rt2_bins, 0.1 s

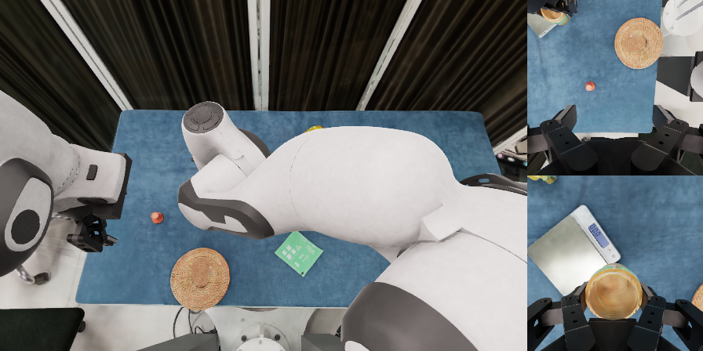R 467 76 93, 1 0 -100, -100 0 -1, 53. L 329 244 308, -1 -2 -100, -100 1 1, 85. Camera 174 -29 843, 40 1 -92, 0 -100 -1

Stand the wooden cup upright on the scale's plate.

0 138 125 128 128 128 128 214 128 128 128 128 128 128 0
